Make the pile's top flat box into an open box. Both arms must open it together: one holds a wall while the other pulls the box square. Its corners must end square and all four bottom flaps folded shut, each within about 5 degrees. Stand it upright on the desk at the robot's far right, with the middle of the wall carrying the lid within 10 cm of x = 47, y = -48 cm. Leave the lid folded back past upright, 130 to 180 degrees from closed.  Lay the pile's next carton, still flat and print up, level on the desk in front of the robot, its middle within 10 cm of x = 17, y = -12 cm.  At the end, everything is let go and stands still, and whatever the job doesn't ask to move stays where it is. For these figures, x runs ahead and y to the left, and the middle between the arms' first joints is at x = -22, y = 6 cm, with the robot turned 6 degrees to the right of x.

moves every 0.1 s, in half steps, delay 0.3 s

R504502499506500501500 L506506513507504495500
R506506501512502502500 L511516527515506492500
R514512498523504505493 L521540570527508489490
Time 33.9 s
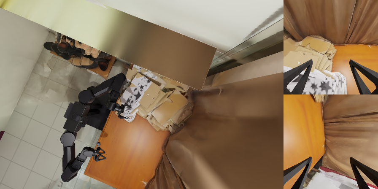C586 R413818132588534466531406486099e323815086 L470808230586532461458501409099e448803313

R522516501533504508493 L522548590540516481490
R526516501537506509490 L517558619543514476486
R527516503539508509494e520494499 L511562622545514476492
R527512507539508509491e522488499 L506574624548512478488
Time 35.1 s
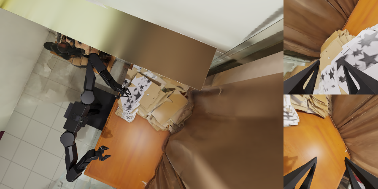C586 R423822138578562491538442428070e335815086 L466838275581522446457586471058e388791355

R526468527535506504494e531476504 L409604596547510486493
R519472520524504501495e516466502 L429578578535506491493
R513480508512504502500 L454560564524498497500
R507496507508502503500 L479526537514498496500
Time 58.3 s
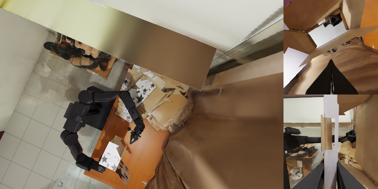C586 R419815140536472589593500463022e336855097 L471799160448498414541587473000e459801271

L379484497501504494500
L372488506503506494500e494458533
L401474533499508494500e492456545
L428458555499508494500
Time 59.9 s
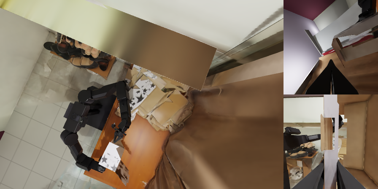C586 R419815140536472589593499463022e336855097 L442762175449486415538585463000e452784290

L491602447512498497500e509512459
L488616451514500496500
L494620481514500498500
L503620508514500498500
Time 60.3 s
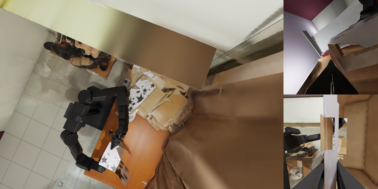C586 R419815140536472589593499463022e336855097 L437768162449489414541584465000e454783280

L516616532514500496500
L534614546512496498500
L539612550512494498500
L532616548512496498500
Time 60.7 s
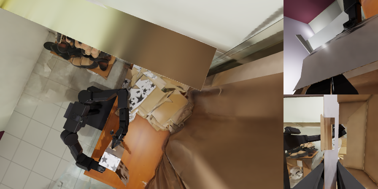C586 R419815140536472589593499463022e336855097 L434787157448496415543585470000e456788275

L528614549512498497500
L530614549512496498500e498532533
L532616544512496498500e499530526
L531620540516496496500
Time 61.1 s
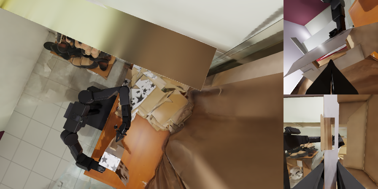C586 R419815140536472589593499463022e336855097 L439812166448504415546585476000e457798283

L528614515514494498500
L528606496512490497500
L509566463508492497500
L485532433506496499500
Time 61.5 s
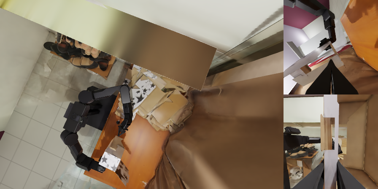C586 R419815140536472589593499463022e336855097 L440833173446511416548586481000e458805285

L474474425500500498500
L482438436496500499500
L495400448490496499500
L494376452488498498500
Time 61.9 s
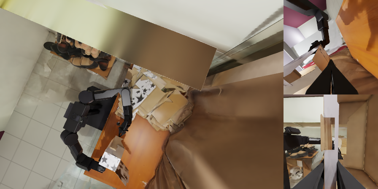C586 R419815140536472589593499463022e336855097 L437844166449515416548587486000e459810278

L494384483488500498500
L496398515490500497500e491438523
L510414561492500499500e488444566
L526424593494498497500
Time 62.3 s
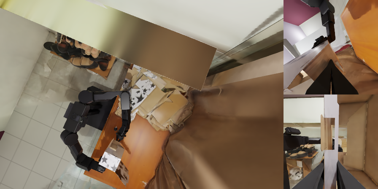C586 R419815140536472589593499463022e336855097 L435829156449510414546587483000e459804272

L530438607494494499500
L515444603494496499500
L473454586
L445464572
